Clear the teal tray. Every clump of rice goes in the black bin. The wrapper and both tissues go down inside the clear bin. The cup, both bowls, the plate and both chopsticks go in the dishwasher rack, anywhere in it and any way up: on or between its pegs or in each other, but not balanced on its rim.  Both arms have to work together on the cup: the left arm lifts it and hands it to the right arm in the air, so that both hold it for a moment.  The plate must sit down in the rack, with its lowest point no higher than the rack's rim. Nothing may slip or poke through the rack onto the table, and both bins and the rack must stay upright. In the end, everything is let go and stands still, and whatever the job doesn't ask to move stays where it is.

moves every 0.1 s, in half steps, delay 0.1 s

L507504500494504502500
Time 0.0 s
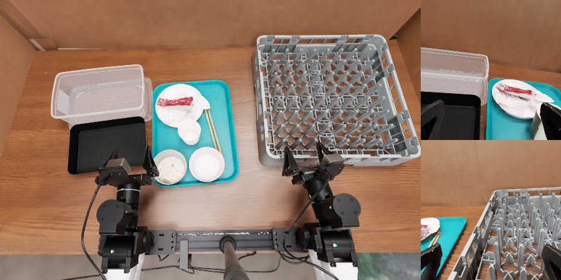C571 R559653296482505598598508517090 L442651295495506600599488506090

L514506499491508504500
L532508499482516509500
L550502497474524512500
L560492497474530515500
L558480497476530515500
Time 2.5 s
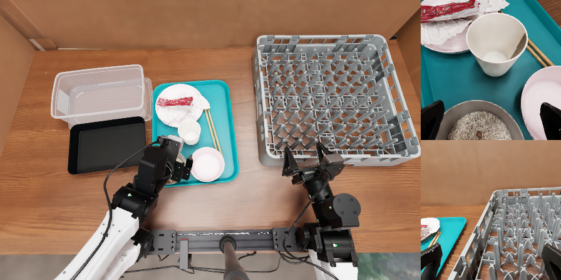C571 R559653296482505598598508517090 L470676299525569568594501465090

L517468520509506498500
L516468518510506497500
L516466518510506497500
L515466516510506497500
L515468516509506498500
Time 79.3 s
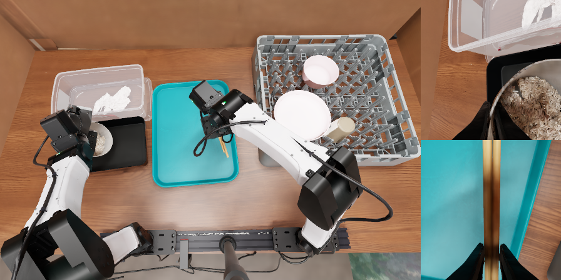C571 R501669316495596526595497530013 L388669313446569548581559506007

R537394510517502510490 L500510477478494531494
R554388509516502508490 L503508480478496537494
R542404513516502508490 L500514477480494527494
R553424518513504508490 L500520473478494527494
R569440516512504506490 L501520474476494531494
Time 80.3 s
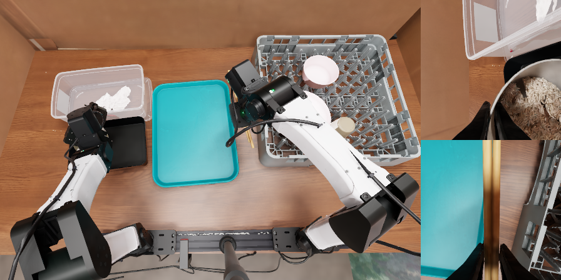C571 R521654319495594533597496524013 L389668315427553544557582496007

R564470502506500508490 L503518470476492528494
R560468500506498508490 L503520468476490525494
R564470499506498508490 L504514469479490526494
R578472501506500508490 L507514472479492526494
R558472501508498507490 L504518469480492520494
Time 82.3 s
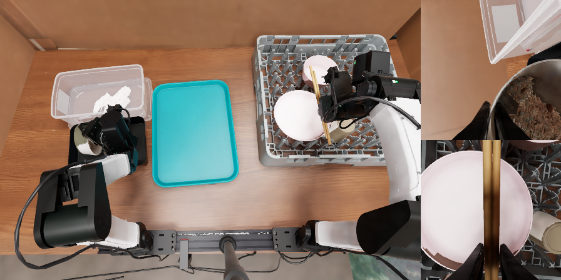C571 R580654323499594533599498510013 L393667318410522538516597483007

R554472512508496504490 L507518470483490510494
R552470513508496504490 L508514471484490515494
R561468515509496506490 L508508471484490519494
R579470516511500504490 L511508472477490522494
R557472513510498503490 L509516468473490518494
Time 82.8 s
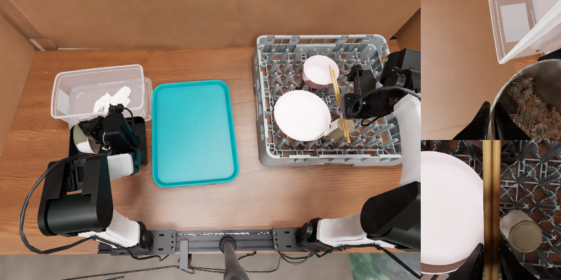C571 R595654324499595532600499507013 L393665319408514538508598484007

R554472512510496503490 L509514468475490516494
R562470513510496503490 L507508470479492516494
R581470515511500502490 L507506472479492516494
R560472513510498503490 L507514472476492511494
R557478513508498504490 L507518472476492508494
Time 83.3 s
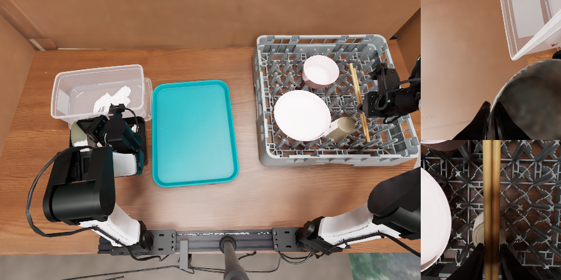C571 R610654325500595532600499504013 L393662319407505536498598480007

R561484515507498502490 L508516474482492506494
R572490513506500501490 L508516474485492506494
R557490510 L508518474485494504494
R537498510501498502490 L506522475484494502494
R522502509501496502490 L508522477487494500494
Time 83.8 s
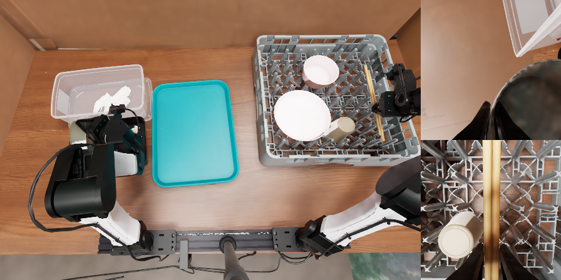C571 R622657326500596530600500502013 L394661318406502535493597476007

R518506507498498501490 L508522477490494500494
R518506504497498500490 L508522477490494500494
R521500504 L508522477490494500494
R520494503500500497490 L508522477490494500494
R520492503 L508522477492494499494
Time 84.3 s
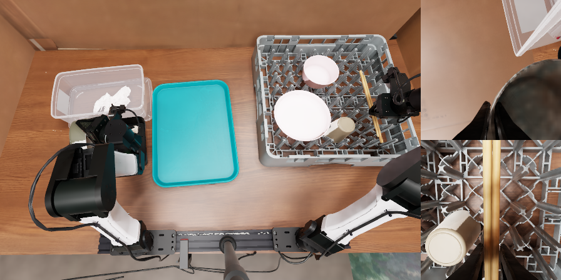C571 R623663327497597524600502503013 L394660318406502535493597475007

R521490504502500496490 L508522477490494497494
R521492502500500497490 L508522477490494497494
R522492503 L508520477492494499494
R518488501 L508516477494494499494
R515482504 L508518477494494499494
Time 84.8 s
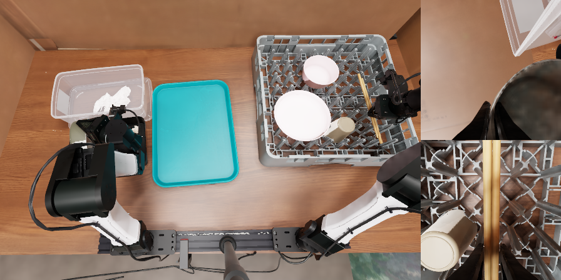C571 R625666327498598521600502503013 L394661318406502535493596474007

R515478504505502496490 L508518477493494498494
R514478505505502496490 L508520477492494499494
R514478505506502498490 L508520477492494499494
R511476504506500498490 L508518477492494499494
R511476504506500498490 L508520477493494498494
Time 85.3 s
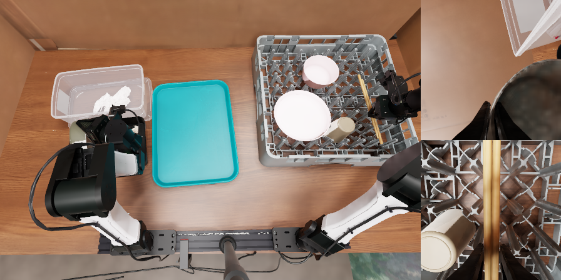C571 R625667327498598520600501503013 L394661318406502535493596474007

R511476504506502498490 L508518477493494498494
R511476504506502498490 L508518477492494499494
R511476504506502498490 L508518477493494498494
R511476504506500498490 L508518477494494499494
R511476504506500498490 L508518477494494499494
R510480503 L508518477493494498494
R508484501 L508522477492494499494
R508484501 L508520477492494499494
R507488502 L508520477492494499494
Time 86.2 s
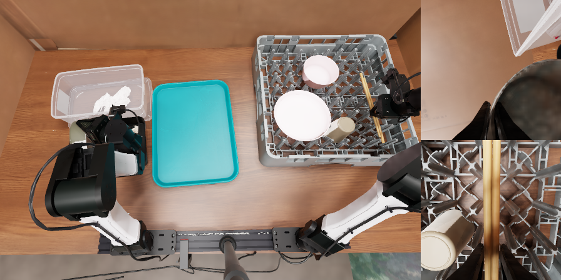C571 R626665327499598522600500503013 L394661318406502535493596474007

R503490500 L508520477492494499494
R503490500 L508520477492494499494
R503490500 L508520477492494499494
R503490500 L508520477492494499494
R503490500 L508520477492494499494
R501490502 L506516481494494499494
R500492503 L502510486496496498494
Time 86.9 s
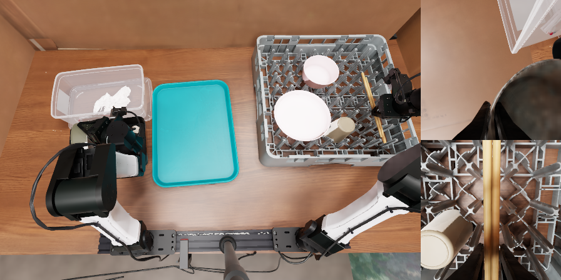C571 R627665327499598522600500503013 L394662317406503534493596472007

R498494504 L500508493
R497494502 L501504494
R497496502 L499502496
R497498502 L500500497
R497496502
R498512501498500501490 L501484494505500494494
R498526501494500502490 L502466493510500490494
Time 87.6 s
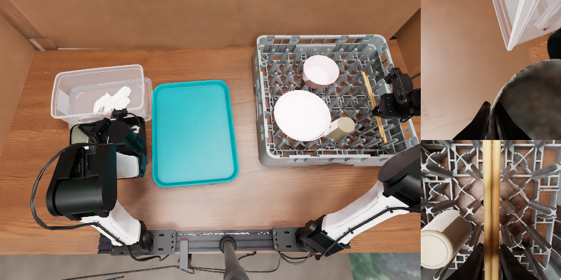C571 R627664327500597522600500503013 L394664316406505533494595468007

R497542500488500501490 L503426490526500481494
R497556500486502501490 L504400492538500477494
R499554498484502499490 L503388500549500476494
R499558498483502498490 L507382510558500471494
R496564498482502499490 L514388509555500467494
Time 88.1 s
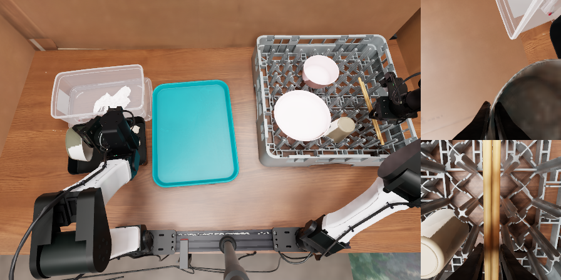C571 R628670326499599517600501502013 L395654312407516532505594467007

R494556499483502498490 L514404509556500471494
R494556499483502498490 L537414512563498468494
R496554501483502498490 L560434510556498465494
R496548501486502498490 L577450510560494463494
R497538502488500497490 L581454512567488463494
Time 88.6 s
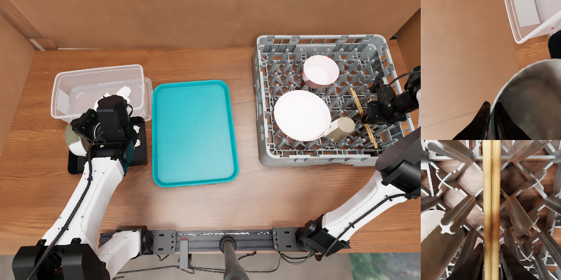C571 R627680326497600507600503502013 L403644311411530535524595479007

R498524504492500496490 L569462506563486468494
R502516503495502494514 L568470507562482469494
R503514500496502495509 L571480505554482469494
R503512500496502495507 L570482507553482471494
R503512500 L572480509557480470494
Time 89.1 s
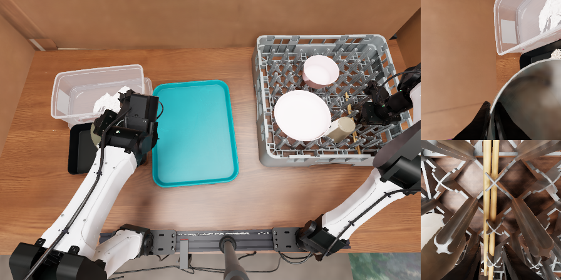C571 R626683326497600504600503502018 L420643311417540539542591497007

R503512500 L576480508556480468494
R506512501 L570482510553480471494
R508496504500500493500 L573484511553480468494
R509480508501500492500 L578490507552482466494
R511470512504500492500 L576492508549484466494
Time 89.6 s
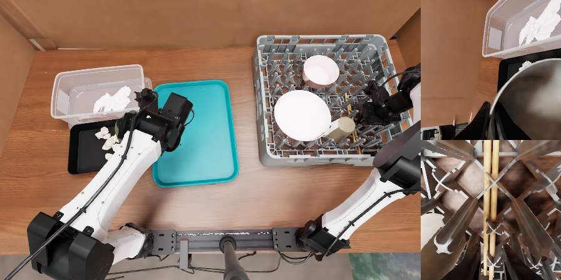C571 R626682326497600504600503502018 L436643311420544541554583516007

R510444510509500488500 L573496508546484465494
R506426505509500488500 L569496506542484466494
R501406502510500487500 L574496505538486467494
R504408505514500485500 L554496505531488472494
R504404492518506484500 L552496506530488473494
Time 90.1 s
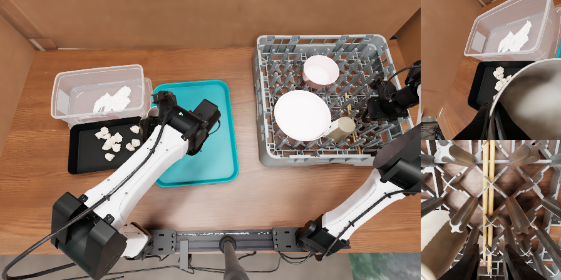C571 R628673328501600508600499502021 L452644311426549547566566535007

R500406473518514487500 L552496503526490475494
R495406456517518490500 L562496503526490475494
R497422435517528492500 L557496503525490476494
R496442421518536494500 L551496505525490476494
R496464431515534496500 L537494502520492480494
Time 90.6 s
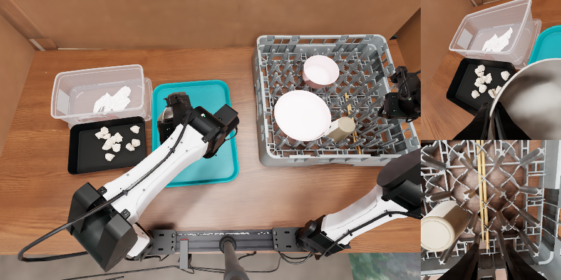C571 R628658321508598519600493493021 L462645311431552550572554543007

R492474429516536498500 L527492502516492485494
R492480426519540498500 L522490503512494489494
R491486434516534501500 L518492504511494492494
R490480433518536501500 L511490504508496494494
R490482433521536502500 L505490504506496495494
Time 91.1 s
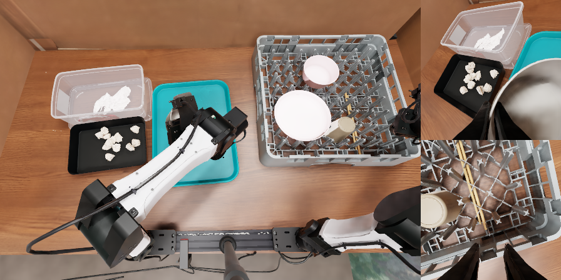C571 R628652307517595526595491471021 L467646311433553552574546549007

R489488438517532502500 L504488505505498496494
R489486446517530502500 L504488505
R488492454515526504500 L502488503
R488496454514526505500 L502488503
R490496463512522503500 L502488503
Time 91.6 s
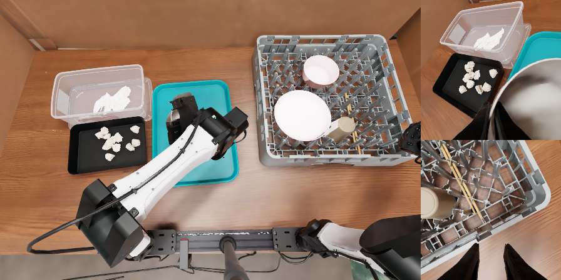C571 R628649296524592532588494452021 L467646311433553552574546549007

R490498470511518502500 L504488505
R489502476510514503500 L502488503
R490504477510512503500 L502490503
R492502479507512502500 L501492502
R491502484507510502500 L501492502
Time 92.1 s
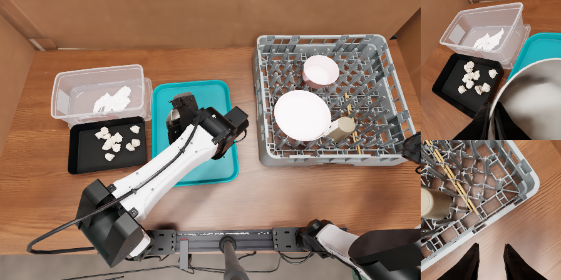C571 R628647291527590534583496444021 L467645311433554552574545550007

R491502484507510502500 L502492503
R488506481507510502500 L502492503
R489506486507508502500 L502492503
R491506492504506502500 L501492502
R492506496504504502500 L501492502
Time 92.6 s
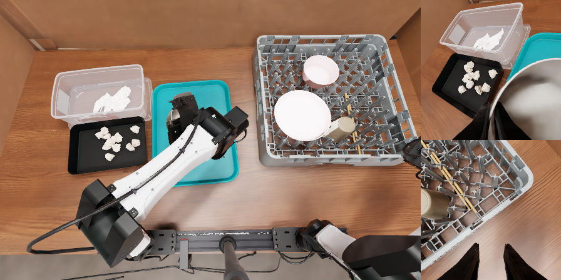C571 R627646288529589535580498440021 L467645311433553552574545550007

R493508498 L501494502
R493508498 L501494502
R492508496 L501494502
R492508496 L501496502
R492508496
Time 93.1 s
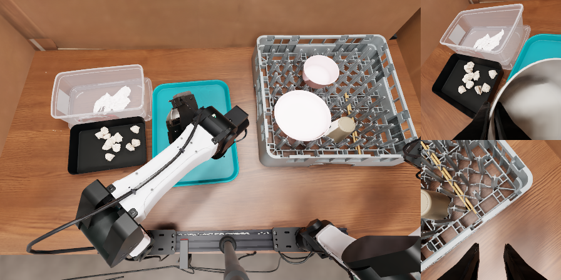C571 R628646288529589535580498440021 L467645311433554552574544550007

R490508497
R490508497
R493506498
R494504499
R494504499
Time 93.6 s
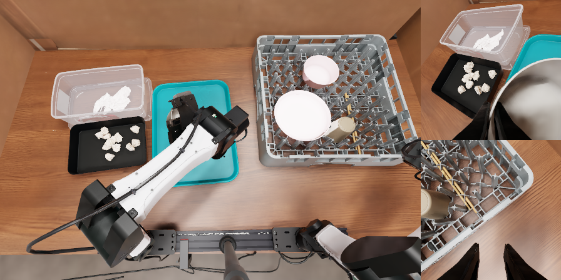C571 R627647288529589535580498439021 L467645311433554552574544551007

R494504499
R494504499
R494504499
R496504498
hold
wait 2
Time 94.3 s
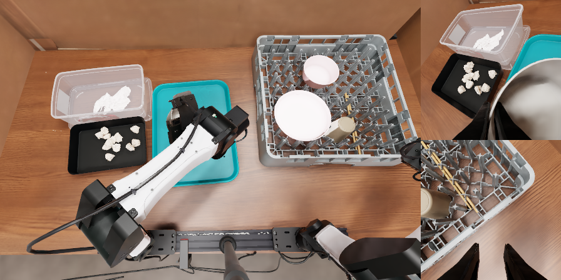C571 R626647287529589536579499439021 L467645311433553552574544551007

hold
L519500506500504497494
L538500511500510490494
L565502517499516486494
L579504519496520481494
L587510520492524479494
L588514517489526478494
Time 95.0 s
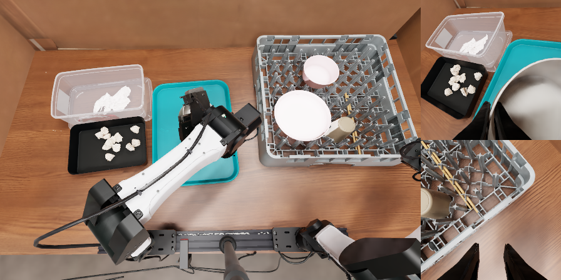C571 R626647287529589536579499439021 L478643315442556559581536546007

L589514516487526480494
L592514516486528481494
L564514509488520487494
L564514509489522486494
L575512514490522483494
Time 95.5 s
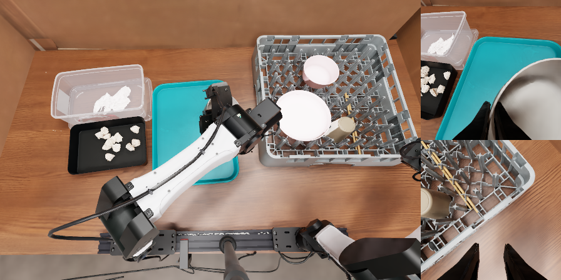C571 R626647287529589536579499439021 L493644319457563565590527533007

L592510516490526480494
L569512509491522484494
L568512507491522484494
L576510511491524484494
L593508518492528479494
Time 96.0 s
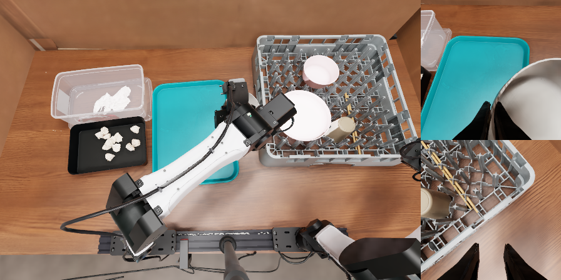C571 R626647287529589536579499439021 L507644322472568568596517523007

L570512510491524484494
L569512509489524486494
L578508511491526484494
L598506517493530478494
L573510508491524484494
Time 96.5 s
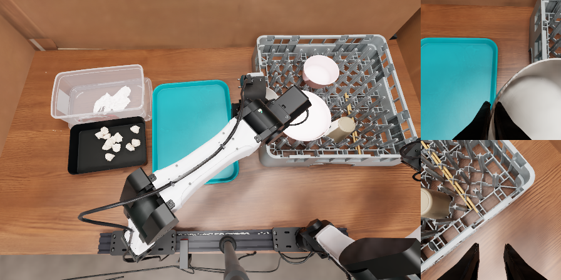C571 R626647287529589536579499439021 L521645326488571570599506511007

L574510505491526484494
L583506511491528482494
L598506514493532478494
L575508507494526485494
L575510504492526486494
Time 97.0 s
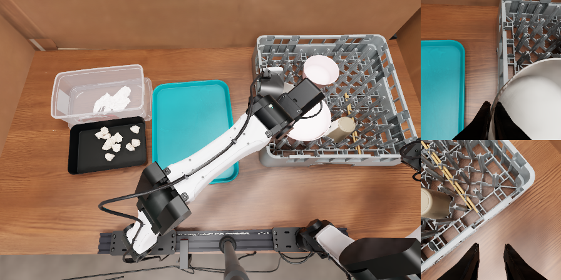C571 R626647287529589536579499439021 L535645330505572569600495499007

L586504508493528480494
L600502513495532476494
L575506504494526482494
L573520501492528486494
L581530505491528484494
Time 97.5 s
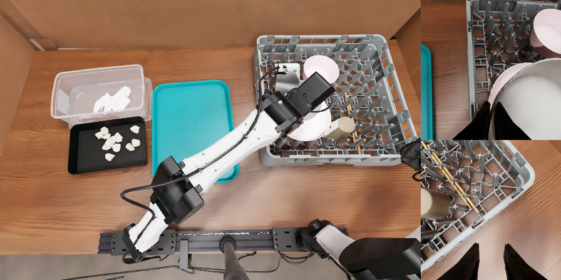C571 R626647287529589536579499439021 L548647333519572566598485488007

L579530506492528486494
L563554501487524492494
L549566499488520497494
L538572497489516498494
L526574495488514501494
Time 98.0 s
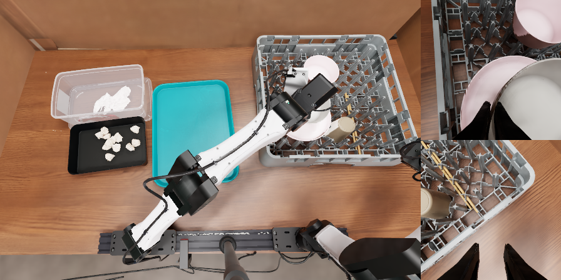C571 R626647287529589536579499439021 L558656335528574561596481480007

L516572491488512504494
L510578490488510507494
L507574490488510507494
L506566491488510507494
L506546491490510503494
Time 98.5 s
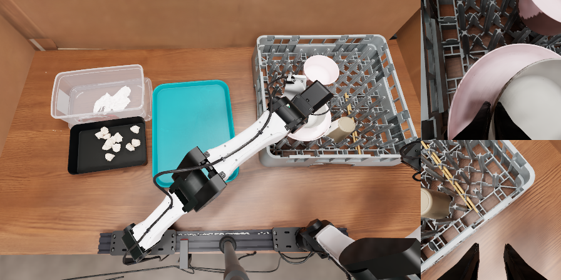C571 R626647287529589536579499439021 L560666335527577558596482479007

L506532491493508500494
L506526491493508500530
L506526491493508500530
L504526489493508500521
L503526490493508500500
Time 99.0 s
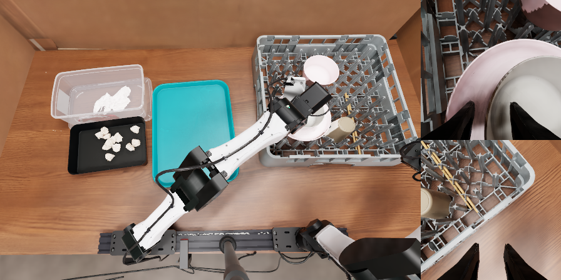C571 R626647287529589536579499439021 L560668335526578557596483479035

L504526489493508500500
L504524489493508500500
L506522491493508500500
L504522492493508500500
L506522491493508500500
L507502492496508498500
L508484494496508495500
L502442496500508493500
L496398498503508488500
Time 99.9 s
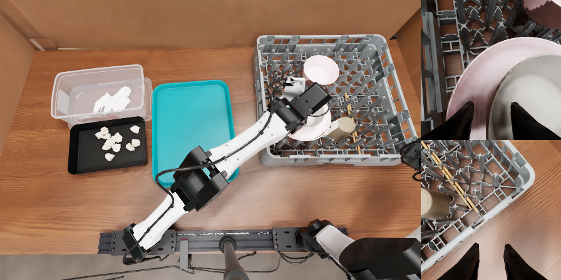C571 R626647287529589536579499439021 L560668334526578557596483479036

L484376495503508488500
L469364488502508489500
L469368486503508488500
L472378486503508488500
L474408489503508490500
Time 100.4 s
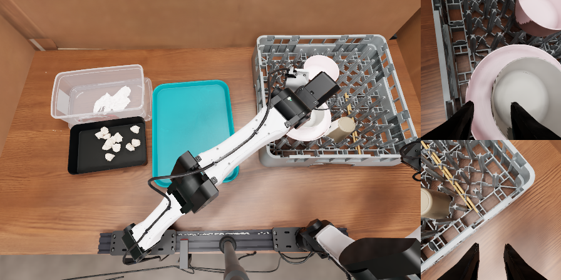C571 R626647287529589536579499439021 L556653331526579556596484478036

L480434493501508492500
L485454496500506493500
L488464497498506494500
L491466502500506493500
L495464504500506490500
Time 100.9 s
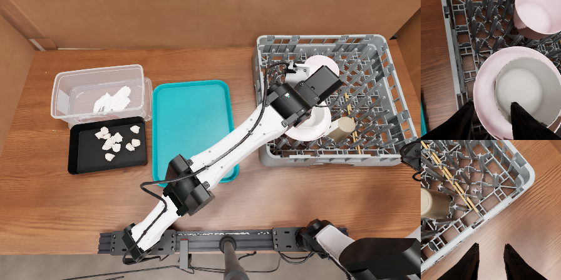C571 R626647287529589536579499439021 L554647330526579556596484478036

L495466504500506490500
L495466504500506490500
L494466502501506492500
L494466502501506492500
L494466502501506492500
L494466502501506492500
L494466502501506492500
L494466502501506492500
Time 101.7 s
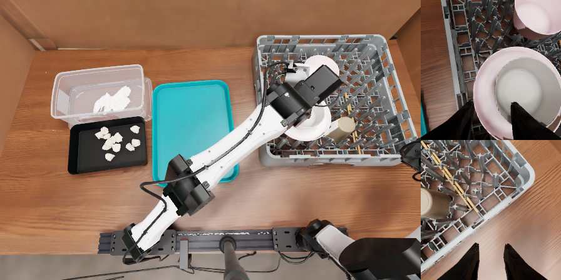C571 R626647287529589536579499439021 L553647330526579555596484477036

L494470502501504492500
L497486500
L500504497
L500516497
L500518497
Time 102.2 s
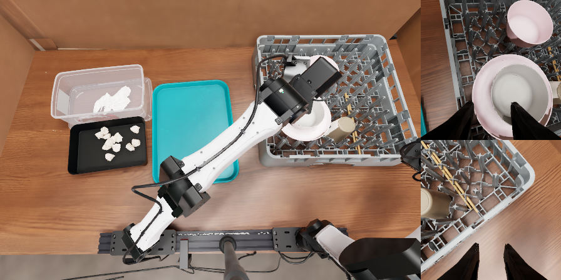C571 R626647287529589536579499439021 L553641330531576557595480476036

L500514497
L502512499
L502512499
L502512499
L502512499
L502512499
L502512499
L500512500
L500510500
L500508500
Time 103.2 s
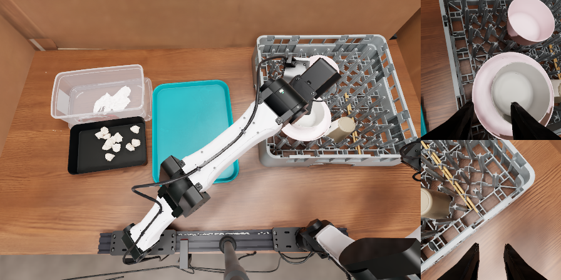C571 R626647287529589536579499439021 L553642330531577556595480475036

L500506500
L500508500
L500508500
L500506500
hold
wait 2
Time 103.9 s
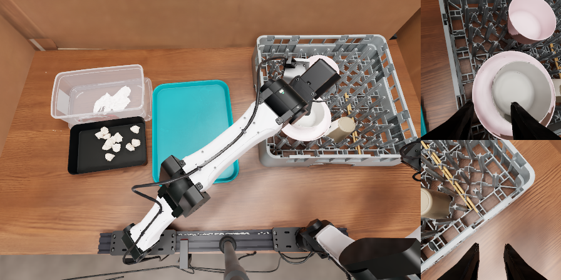C571 R626647287529589536579499439021 L553642330531577555595480475036

hold
hold
hold
hold
hold
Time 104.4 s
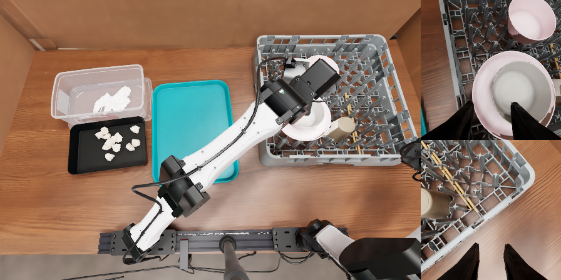C571 R626647287529589536579499439021 L553642330531577555595480475036

done
